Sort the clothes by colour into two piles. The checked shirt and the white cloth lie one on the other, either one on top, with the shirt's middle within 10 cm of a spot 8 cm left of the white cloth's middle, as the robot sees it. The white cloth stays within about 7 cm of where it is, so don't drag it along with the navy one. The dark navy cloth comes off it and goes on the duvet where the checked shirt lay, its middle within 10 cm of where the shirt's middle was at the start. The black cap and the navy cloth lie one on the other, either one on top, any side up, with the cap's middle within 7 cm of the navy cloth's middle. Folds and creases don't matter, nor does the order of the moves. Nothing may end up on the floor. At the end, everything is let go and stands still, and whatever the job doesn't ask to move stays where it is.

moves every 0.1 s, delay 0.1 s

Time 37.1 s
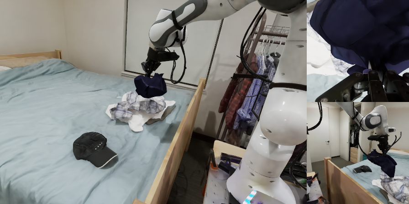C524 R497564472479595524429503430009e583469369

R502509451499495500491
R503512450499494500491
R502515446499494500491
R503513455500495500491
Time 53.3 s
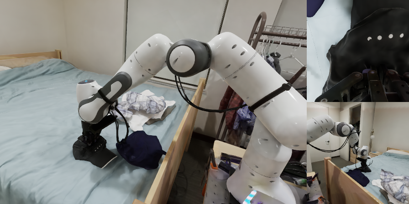C524 R434646412500600501451501413011e529518379

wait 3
R501489501
R501479501
R502464501
R504451501
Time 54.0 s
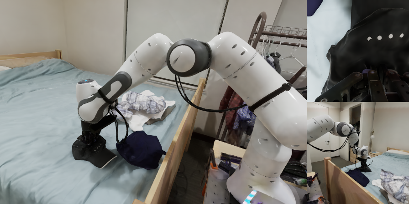C524 R433645412500600501451501413011e530517379

R510437502
R518428501
R528419500
R536414500498500497490
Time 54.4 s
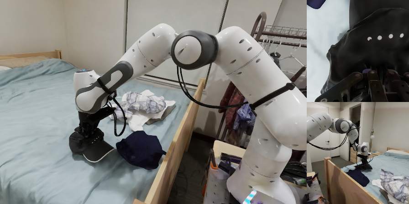C524 R431632412498600502451501413011e532510377

R534434499498500497490
R548440500497500498490
R560445500497499498490
R569458500497499498490
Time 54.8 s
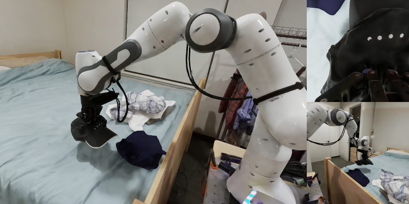C524 R436613413498600503450501414011e540498375

R573467501497498498490
R573475499498498499490
R558482498498498500490
R556486497
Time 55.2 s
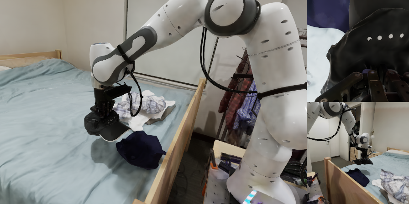C524 R452606415501600501449502414011e550487374

R556488498
R559489500
R551489501
R552488501
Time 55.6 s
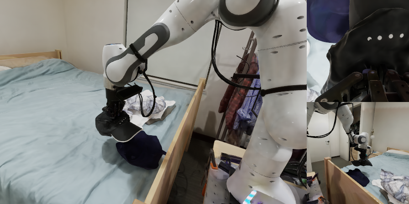C524 R465606415501600501449501414011e557480372

R554488501
R557488502
R557494503
R556499503
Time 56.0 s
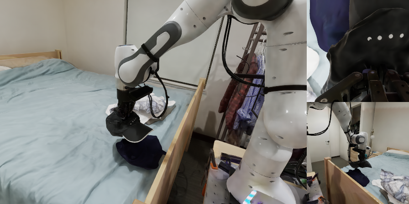C524 R477606415502600500449501414011e564476370

R547508501
R538515500
R526519500
R518519500
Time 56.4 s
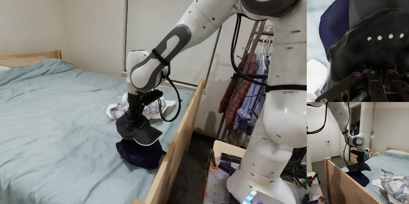C524 R488611416501600500449501414011e568474369

R512517502
R508511503
R507509505
R506507506
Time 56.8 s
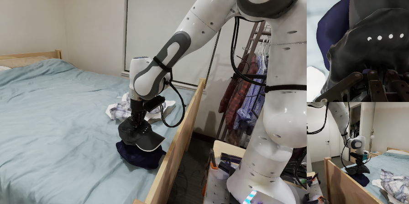C524 R490617415501600500449501414011e567475370

R506506506
R506506506
R506507505
R506507506
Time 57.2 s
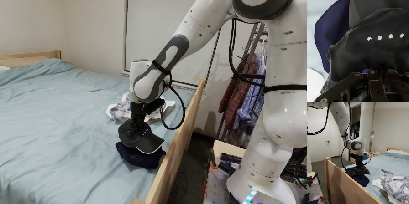C524 R490620415501600500449500414011e565476371

R506506506
R506503506
R506499506
R506497506
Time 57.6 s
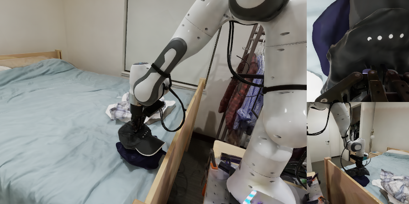C524 R490622415501600500449500414011e564477372

R506495506
R506495505
R505496503
R503496500
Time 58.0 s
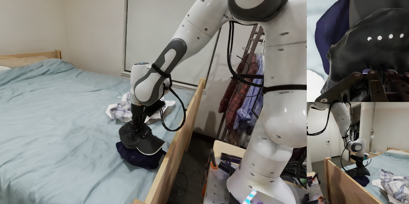C524 R491622416500600500450500413011e564477373

R502496498
R502496497
R501497497
R500499498
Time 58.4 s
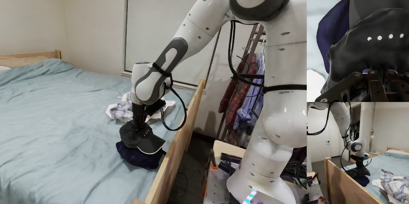C524 R492622417500600500451500413011e565476373

hold
hold
R499501499
R499501499
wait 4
R499501500500500499530
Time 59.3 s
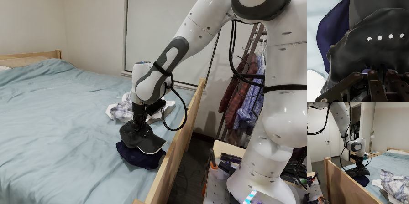C524 R492621416500600500451500413011e565476372

R499501500500500499530
R499501500500500499528
R500501500500500499520
R500501501500500499511
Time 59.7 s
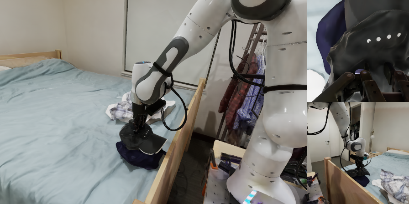C524 R492621416500600500451500413034e565476372

hold
hold
hold
hold
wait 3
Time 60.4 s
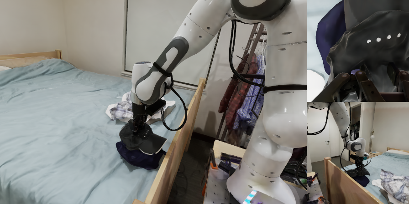C524 R492621416500600500451500413041e565476372

hold
R500484501
R501467501
R505447499500500500513
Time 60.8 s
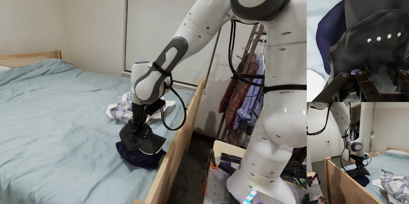C524 R492621416501600500451500413041e566476372

R509430497501500501513
R515421493501500502528
R521418491500500502519
R525420488500500502535
